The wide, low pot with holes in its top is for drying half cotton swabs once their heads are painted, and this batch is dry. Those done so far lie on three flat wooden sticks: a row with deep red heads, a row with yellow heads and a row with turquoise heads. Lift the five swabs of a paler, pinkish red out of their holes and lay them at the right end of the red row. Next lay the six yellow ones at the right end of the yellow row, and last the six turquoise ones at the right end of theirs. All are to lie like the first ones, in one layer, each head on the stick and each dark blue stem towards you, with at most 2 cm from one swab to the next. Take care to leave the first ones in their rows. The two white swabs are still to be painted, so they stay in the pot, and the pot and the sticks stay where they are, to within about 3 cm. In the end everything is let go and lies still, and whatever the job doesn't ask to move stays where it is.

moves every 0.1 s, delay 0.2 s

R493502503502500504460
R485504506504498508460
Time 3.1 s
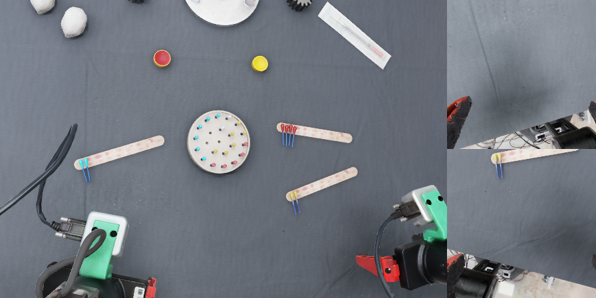C576 R593646233484599505597515521099 L497652226522597512596480481100

R469509512514495510460
R455513517524493512460
R444514513531489514460
R443515511536488515477
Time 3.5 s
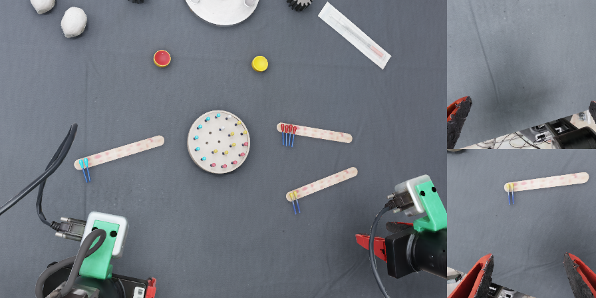C576 R586648240474594522595520526045 L497652226522597512596480481100

R444517509536490512493
R446520509535494508500
R448520510528497506500
R452520511522498504500
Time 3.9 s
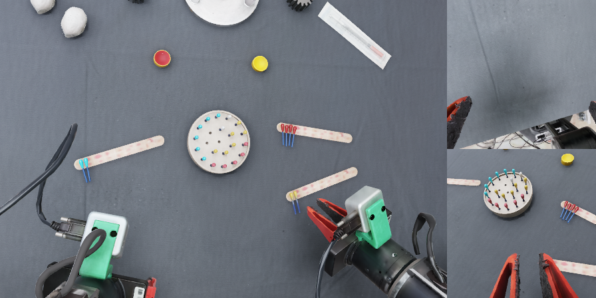C576 R565651249454564562586513550014 L497652226522597512596480481100

R466516513513500501500
R478515511505502500500
R487509508502503500500
R493505506
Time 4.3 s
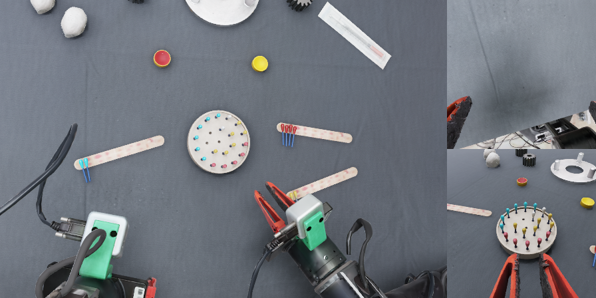C576 R550659255452543576585502553014 L497652226522597512596480481100

R495501502
R497500500
R497499499
R497499499
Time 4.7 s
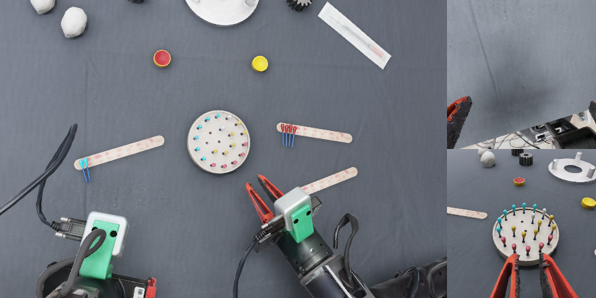C576 R548661257454542578586501551014 L497652226522597512596480481100

R497499499
R497499499
R498499499
hold
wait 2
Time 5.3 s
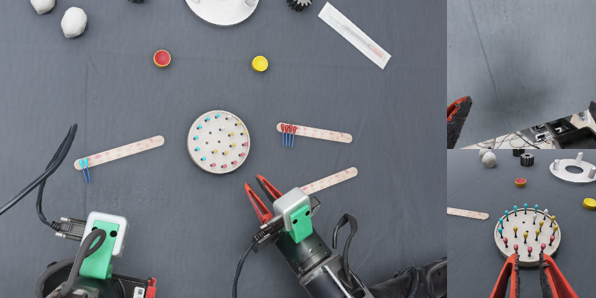C576 R548661257453542578586501551014 L497652226522597512596480481100

R499507501
R499514503
R498518508
R497518511
R497512510
R497506507
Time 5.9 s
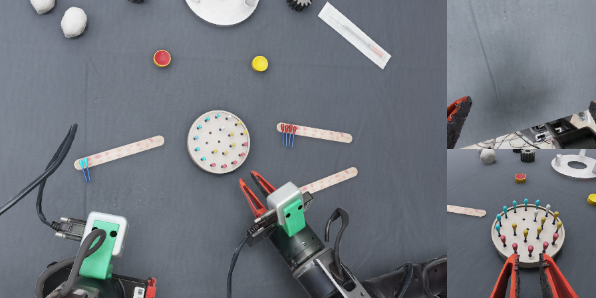C576 R547666259453542578586502551014 L497652226522597512596480481100

R498502504
hold
hold
hold
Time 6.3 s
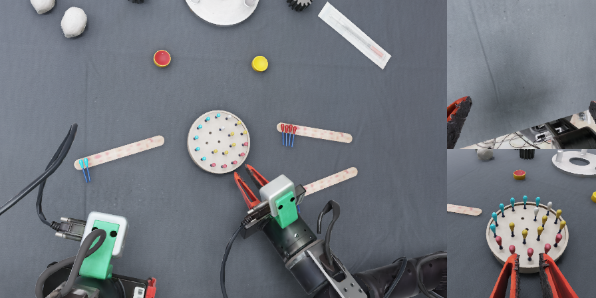C576 R546669261453542578586501551014 L497652226522597512596480481100

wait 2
R499503503
R498506506
R497507507
R497507507
R497504504
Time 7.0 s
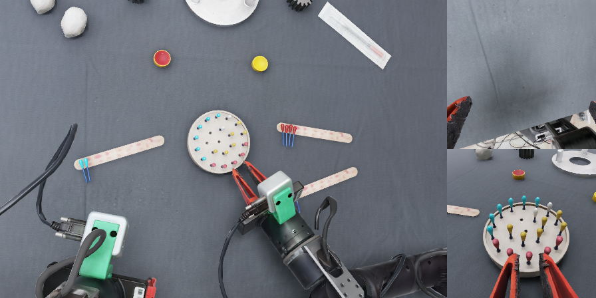C576 R545670263453542578586501551014 L497652226522597512596480481100

R499503503
R499501501500500500486
R500501500500500499486
hold
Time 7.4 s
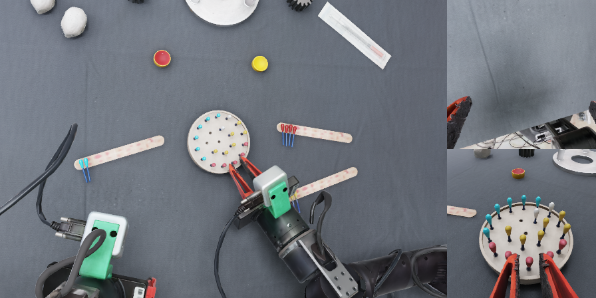C576 R544672264453541578586501551009 L497652226522597512596480481100

hold
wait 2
R500498500
R500496499
R502495500
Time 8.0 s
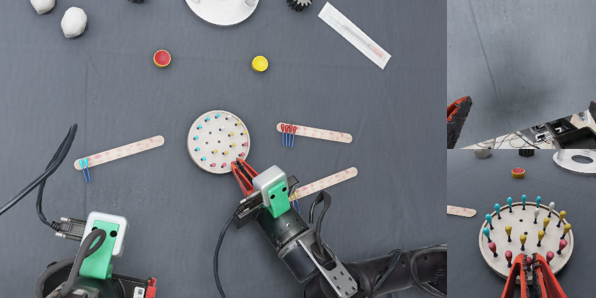C576 R544672264453542578586501551003 L497652226522597512596480481100

R502493500
R502492501
R501491501
R501488500
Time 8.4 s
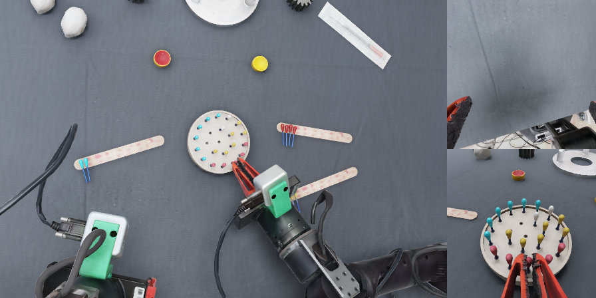C576 R544670264454542578586501551003 L497652226522597512596480481100

R500484500
R508478504493503499497
R515473507486505498497
R527477516476509498497
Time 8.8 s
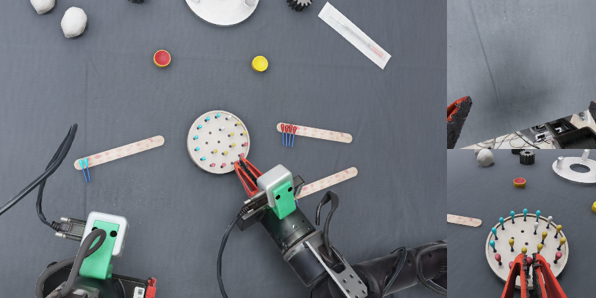C576 R544666264454545577586502550003 L497652226522597512596480481100

R538490521465513496497
R542494527463515493497
R540494528463516493497
R539498526462516494497
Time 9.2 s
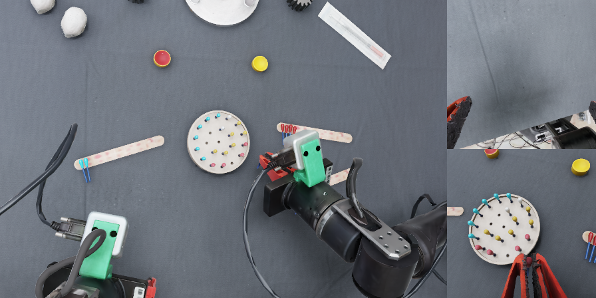C576 R555662267467577554593516534003 L497652226522597512596480481100

R540500526463516494497
R536507524468514495497
R529514520472512497497
R516523510481509498497
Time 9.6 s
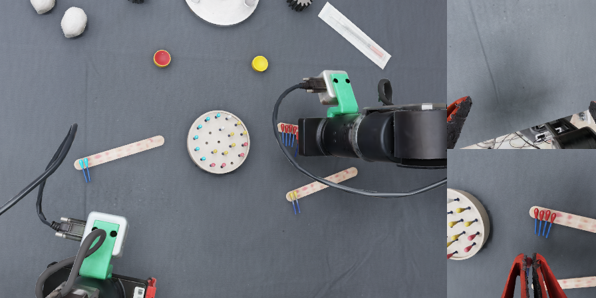C576 R569663275483598509598517505003 L497652226522597512596480481100

R505526504490506498497
R497521496495501500497
R497514496
R500507499
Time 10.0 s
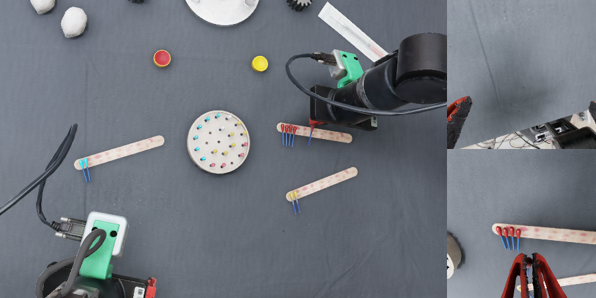C576 R576671280486598488599513490003 L497652226522597512596480481100

R501503500
R501503499
R501503499
R501502499
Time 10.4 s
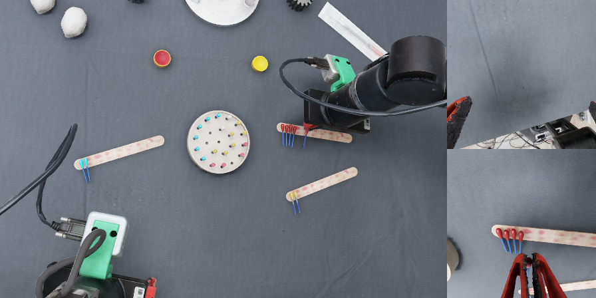C576 R575673279486598486599513490003 L497652226522597512596480481100

hold
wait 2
R501505502
R501509503
R502511502
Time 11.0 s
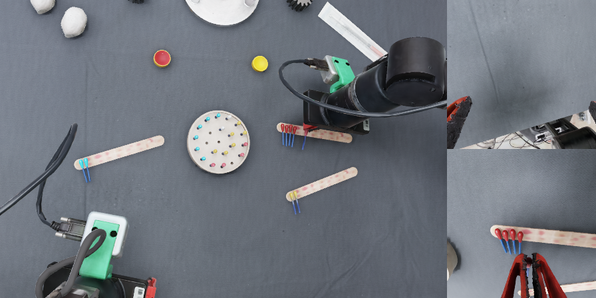C576 R576674279485598486599513490003 L497652226522597512596480481100

R500510501
R499507501
R499504500
R499502500500500500514
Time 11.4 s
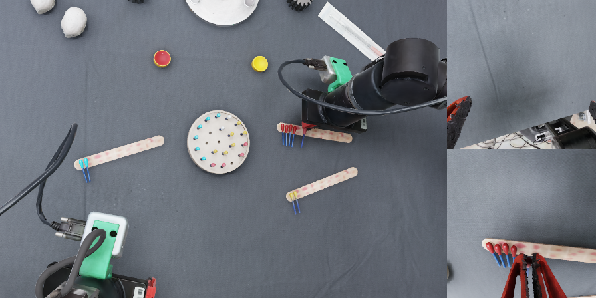C576 R577677280486598486599513490003 L497652226522597512596480481100

R499501500500500500510
R499500500500500500506
hold
hold
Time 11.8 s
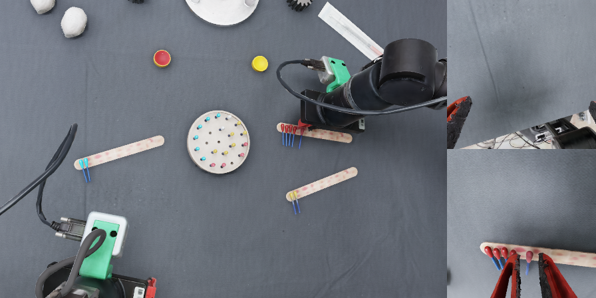C576 R577678280486598486599513490013 L497652226522597512596480481100

hold
R501491500
R502481500501500499500
R495469498514494500500
R488461495525489502500
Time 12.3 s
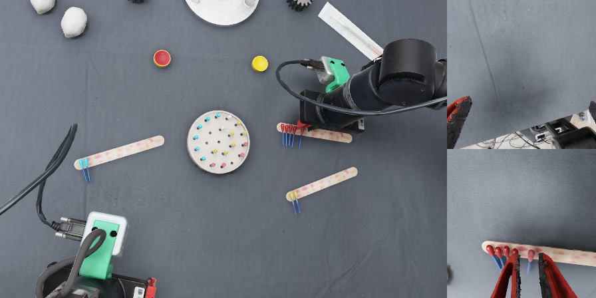C576 R576677280486598486599513490013 L497652226522597512596480481100

R477471483532484504500
R470484477536481504500
R465495468536480504500
R464498466536480504500
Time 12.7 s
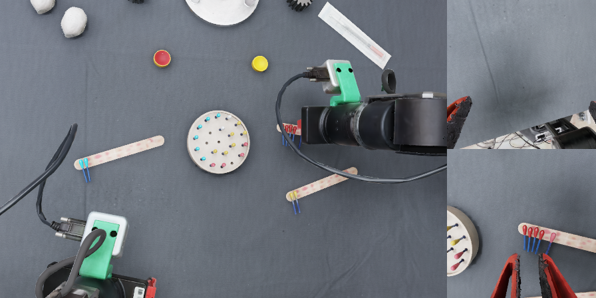C576 R569664278482596523598515513013 L497652226522597512596480481100

R461501465532482504500
R461505466527485504500
R471513480516491503500
R482520493506496502500
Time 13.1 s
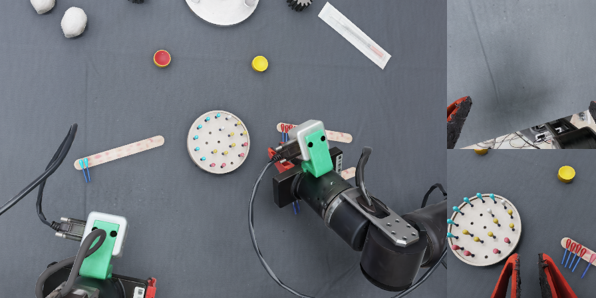C576 R555662268467571562589503545013 L497652226522597512596480481100

R493514506503499500500
R498510505
R499505502
R501502501
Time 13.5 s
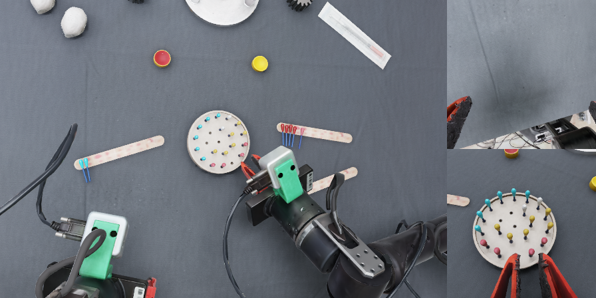C576 R548667265460564566586501551013 L497652226522597512596480481100

hold
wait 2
R500504502
R499508505
R499510506
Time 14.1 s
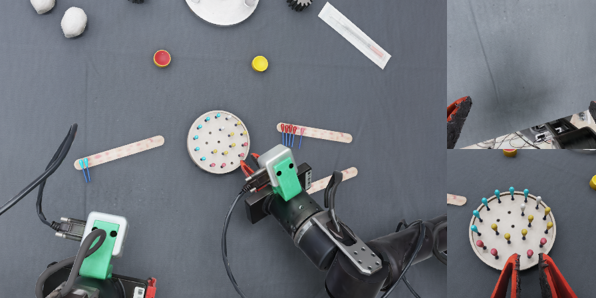C576 R548668266460564566586501551013 L497652226522597512596480481100

R498508505
R498505503
R498503501
R499502501500501500487
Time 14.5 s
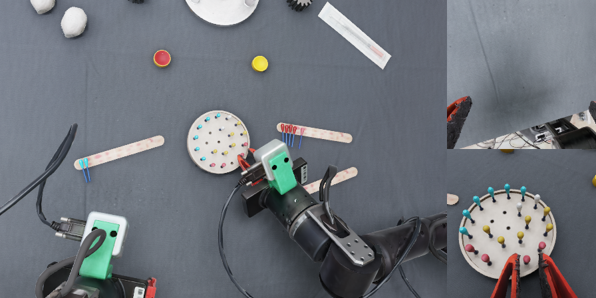C576 R548671268461564566586500551013 L497652226522597512596480481100

R500501500500501500487
hold
hold
hold
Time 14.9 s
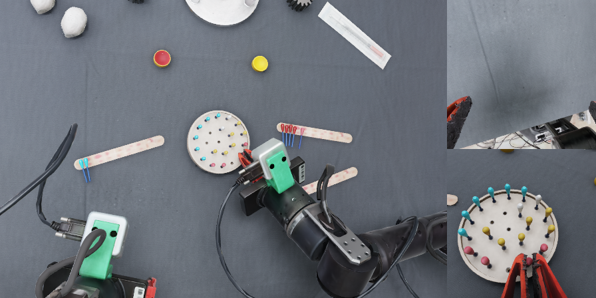C576 R547672268461564566586500550003 L497652226522597512596480481100

hold
R499498500
R499495500
R499493500
R499492501
R499491501
R500490501
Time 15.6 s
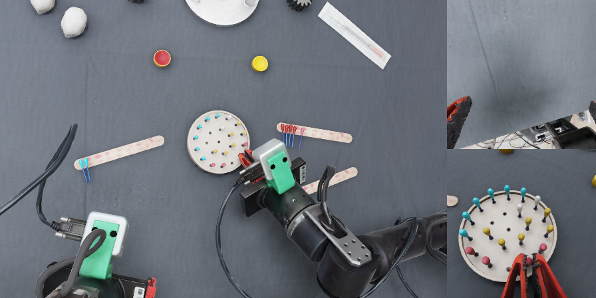C576 R547671268462564567587500550003 L497652226522597512596480481100

R499486501
R499483501
R507477505493502500497
R517473508487504499497
